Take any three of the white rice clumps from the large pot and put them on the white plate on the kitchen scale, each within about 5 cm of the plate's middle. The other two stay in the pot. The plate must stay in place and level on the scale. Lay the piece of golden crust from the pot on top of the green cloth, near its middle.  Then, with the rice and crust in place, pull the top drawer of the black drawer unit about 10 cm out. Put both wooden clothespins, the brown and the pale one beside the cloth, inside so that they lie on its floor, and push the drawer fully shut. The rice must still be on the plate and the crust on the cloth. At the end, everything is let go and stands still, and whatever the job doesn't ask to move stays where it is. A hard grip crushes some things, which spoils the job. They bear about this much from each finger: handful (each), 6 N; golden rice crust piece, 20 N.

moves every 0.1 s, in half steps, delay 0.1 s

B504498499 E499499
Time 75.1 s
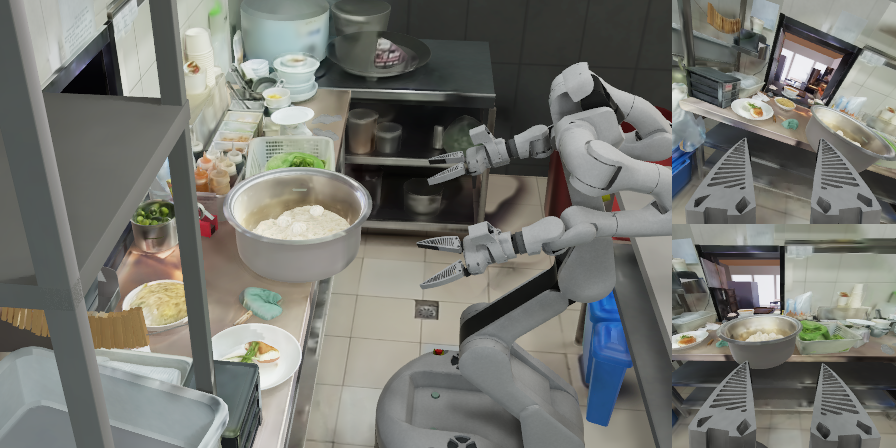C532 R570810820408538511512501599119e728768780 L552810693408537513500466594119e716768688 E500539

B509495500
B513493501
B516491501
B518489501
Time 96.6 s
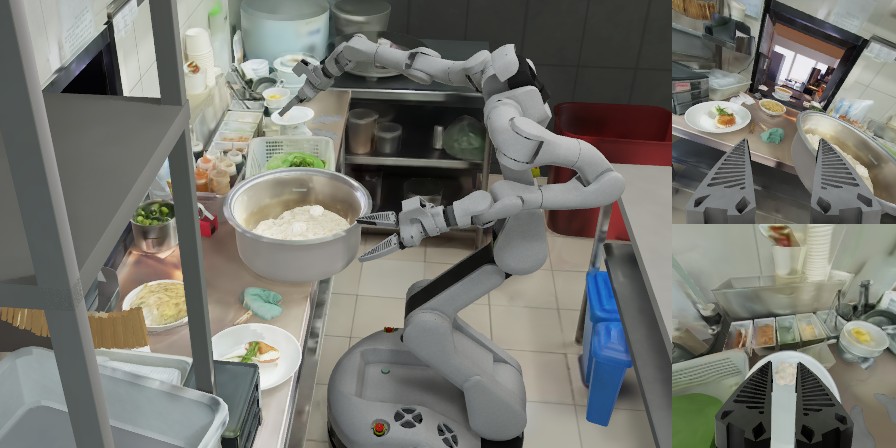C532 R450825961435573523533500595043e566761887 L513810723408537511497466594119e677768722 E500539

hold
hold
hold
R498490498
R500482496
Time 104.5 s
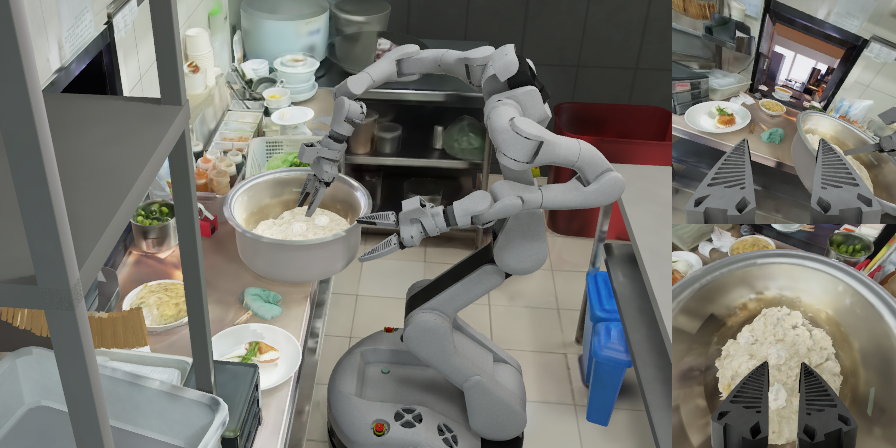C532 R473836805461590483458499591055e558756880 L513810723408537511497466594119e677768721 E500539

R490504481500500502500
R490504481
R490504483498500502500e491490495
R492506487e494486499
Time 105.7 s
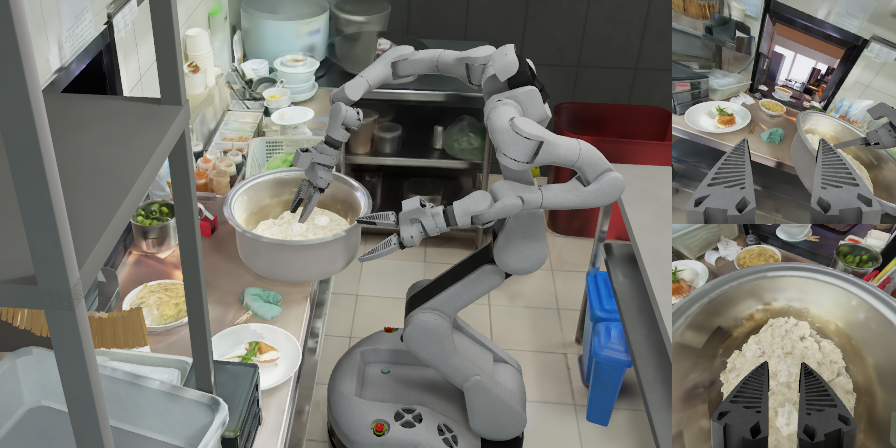C532 R469837797459589481457499590055e553755876 L513810723408537511497466594119e677768721 E500539

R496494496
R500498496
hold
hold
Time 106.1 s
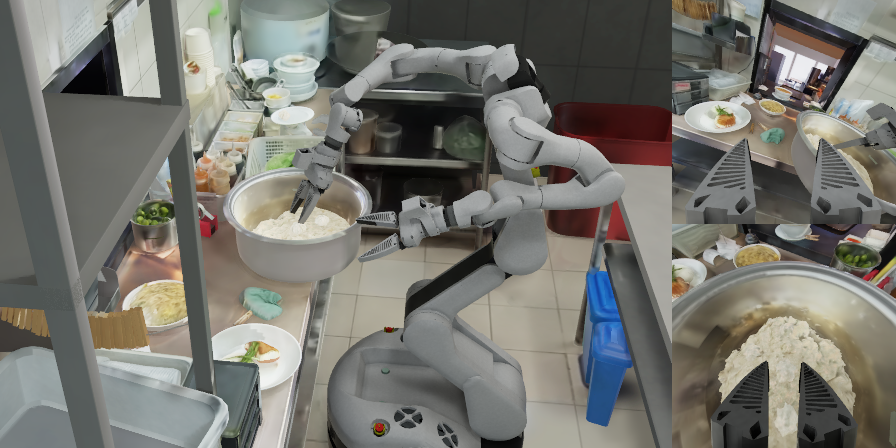C532 R469837797458589482458499591055e553754876 L513810723408537511497466594119e677768721 E500539

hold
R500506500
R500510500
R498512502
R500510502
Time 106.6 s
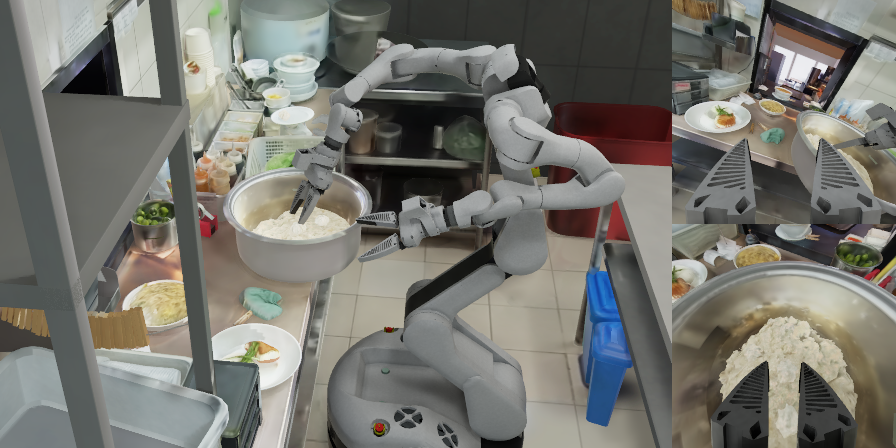C532 R469837797459589481458499591055e553754876 L513810723408537511497466594119e677768721 E500539

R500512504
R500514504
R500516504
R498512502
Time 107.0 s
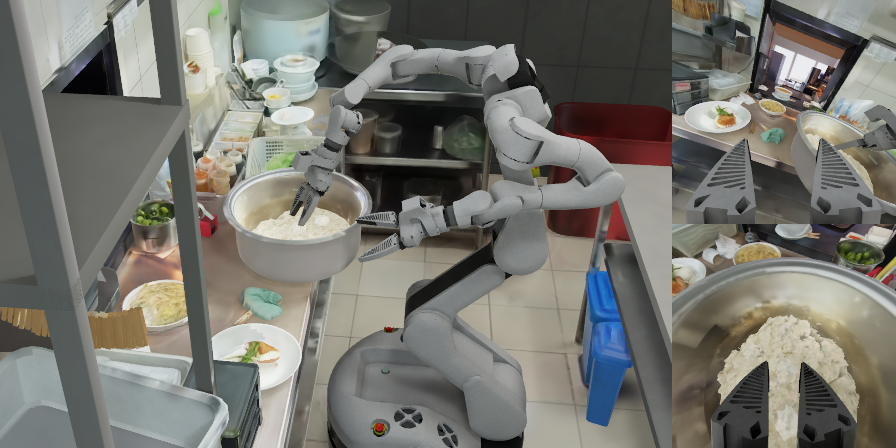C532 R468839797459589481458499591055e553754876 L513810723408537511497466594119e677768721 E500539

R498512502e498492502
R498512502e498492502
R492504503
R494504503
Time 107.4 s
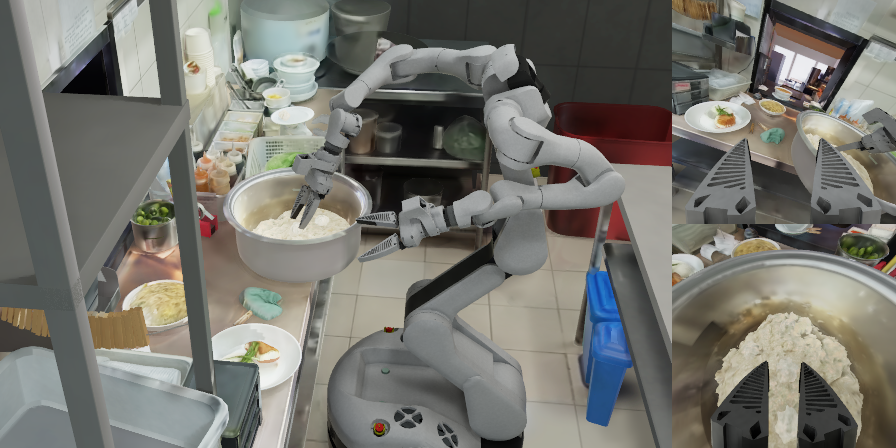C532 R469841797459589481458500591055e553754876 L513810723408537511497466594119e677768721 E500539

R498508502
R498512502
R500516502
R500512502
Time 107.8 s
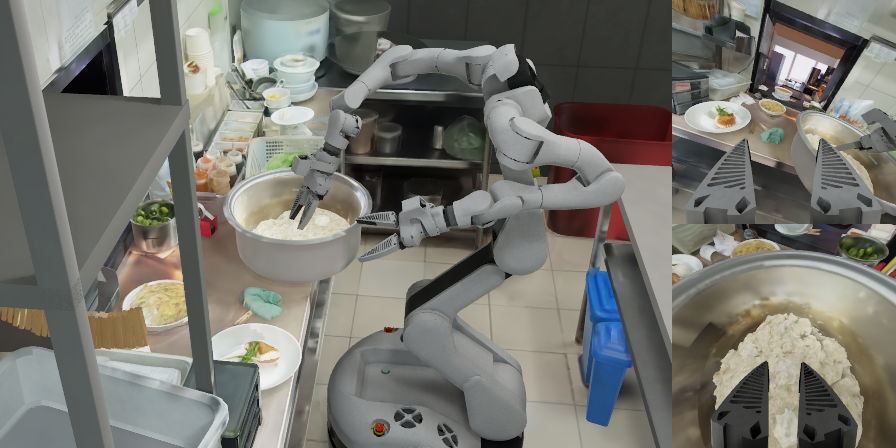C532 R468842797459589481458499591055e553755876 L513810723408537511497466594119e677768721 E500539

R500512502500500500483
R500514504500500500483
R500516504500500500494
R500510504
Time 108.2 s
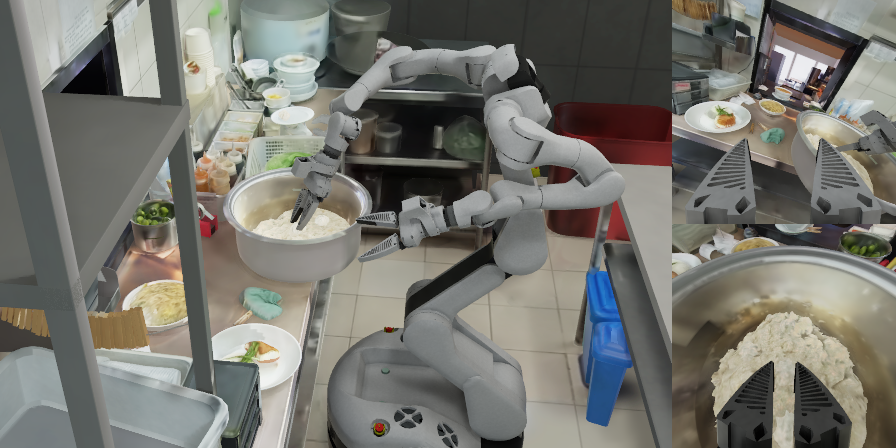C532 R468844796459589481458500591037e553755875 L513810723408537511497466594119e677768721 E500539

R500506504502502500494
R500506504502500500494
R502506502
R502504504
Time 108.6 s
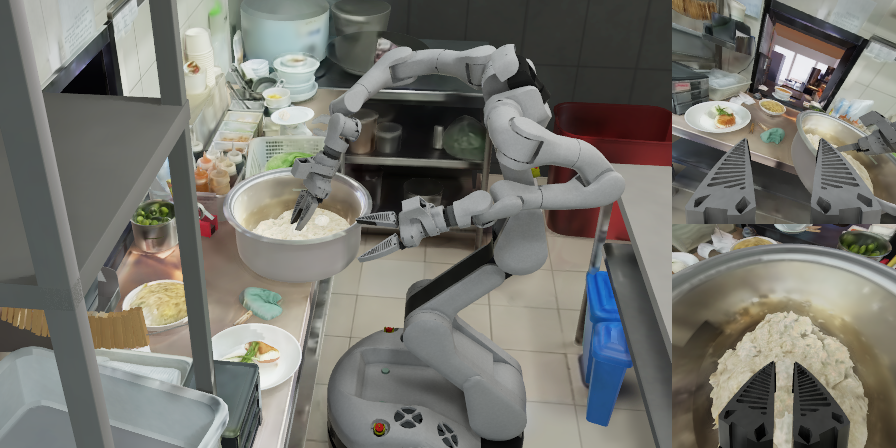C532 R468845797458589481458500591031e553756875 L513810723408537511497466594119e677768721 E500539

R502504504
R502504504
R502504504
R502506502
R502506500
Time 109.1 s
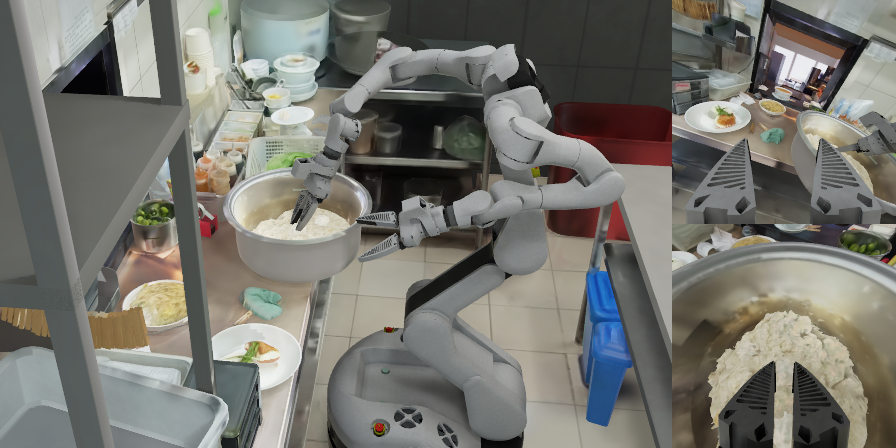C532 R468845797458589481458499591031e554756875 L513810723408537511497466594119e677768721 E500539

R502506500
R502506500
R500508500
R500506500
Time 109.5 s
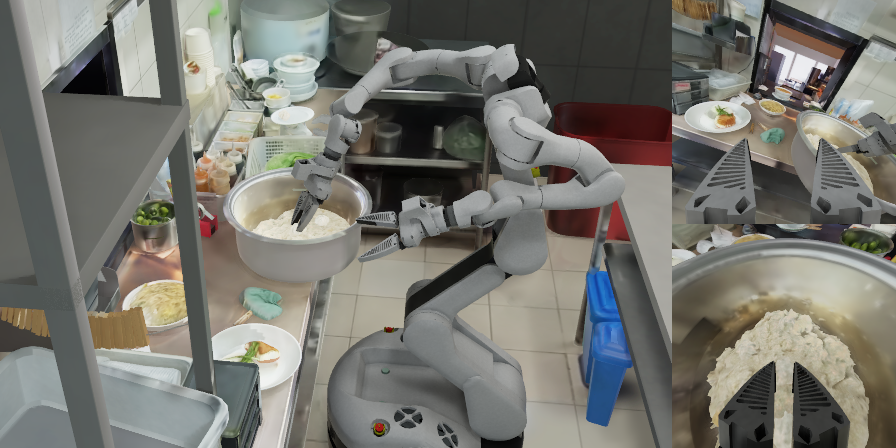C532 R468846797459589481457499591031e554756875 L513810723408537511497466594119e677768721 E500539

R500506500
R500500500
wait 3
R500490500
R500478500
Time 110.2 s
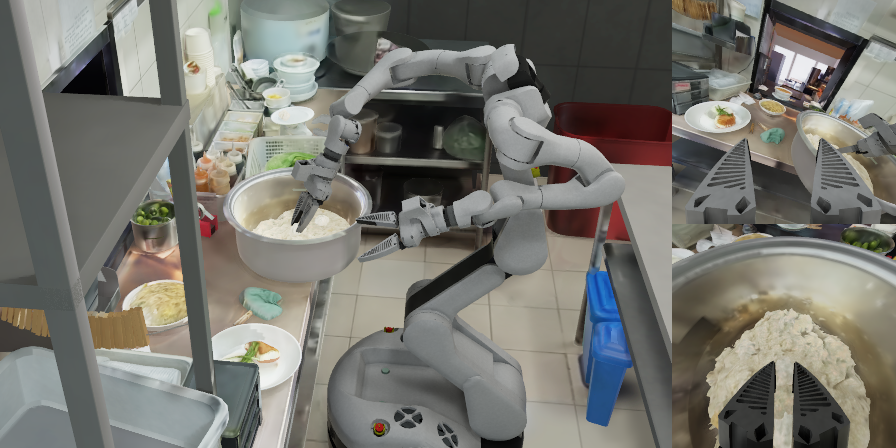C532 R468847797459589481458499591031e554756875 L513810723408537511497466594119e677768721 E500539

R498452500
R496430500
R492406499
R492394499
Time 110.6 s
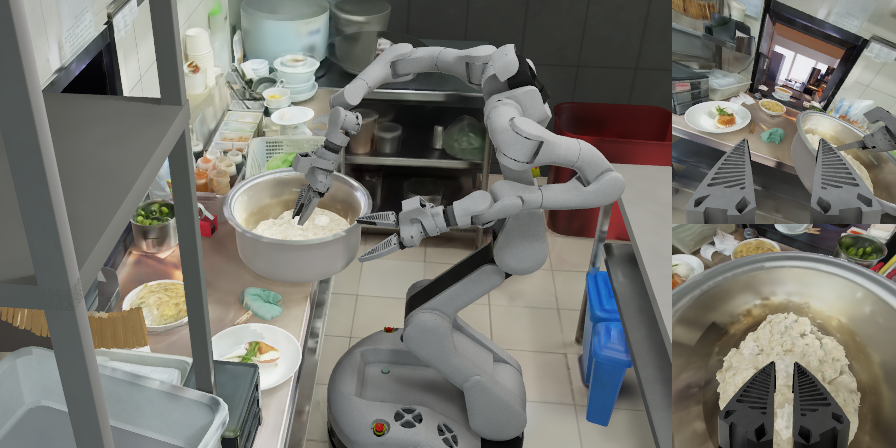C532 R469838797460590481458500591031e553752876 L513810723408537511497466594119e677768721 E500539

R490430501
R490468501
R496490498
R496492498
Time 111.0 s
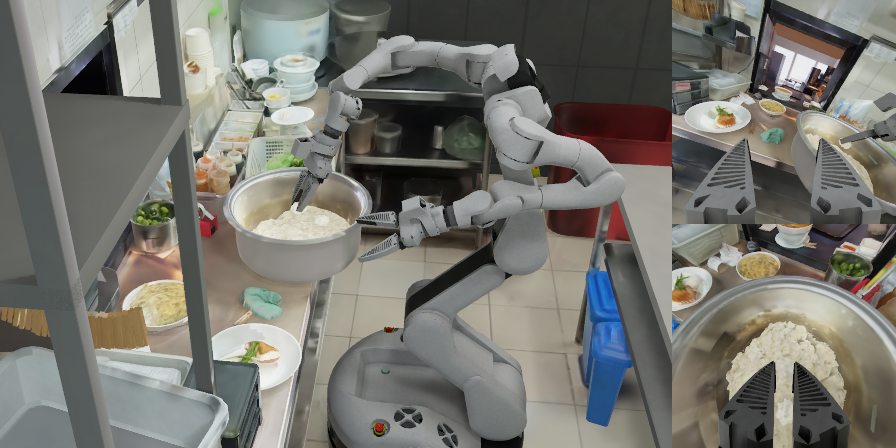C532 R469828797459589482458499591031e552747877 L513810723408537511497466594119e677768721 E500539

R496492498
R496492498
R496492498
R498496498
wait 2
